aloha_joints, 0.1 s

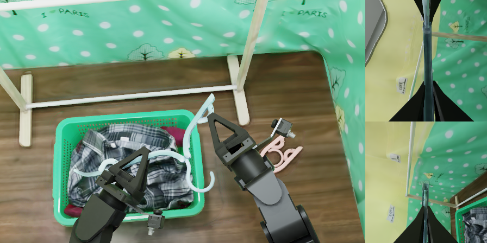R joints 0 3 21 -123 -77 -30 12, 412 -45 380, 90 44 1, 12 -23 -97, 4. L joints -7 -17 -15 110 -65 3 23, 376 92 344, 72 -65 25, 13 -22 -97, 9. Camera 89 59 1156, 39 -5 -92, -14 -99 0
[-0.120, -0.304, -0.261, 1.923, -1.141, 0.054, 0.394, 0.09, -0.006, 0.061, 0.369, -2.152, -1.337, -0.521, 0.201, 0.04]

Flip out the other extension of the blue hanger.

[-0.120, -0.304, -0.260, 1.923, -1.141, 0.054, 0.394, 0.00, -0.013, 0.056, 0.370, -2.144, -1.344, -0.519, 0.203, 0.00]
